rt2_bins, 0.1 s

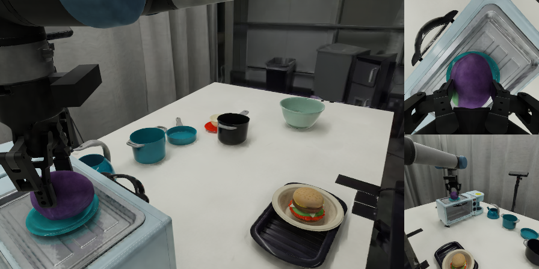R 679 322 253, 0 0 -100, -55 84 0, 52. Camera 334 492 491, 45 -76 -46, -87 -50 -3

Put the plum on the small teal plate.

0 128 128 128 128 128 127 16
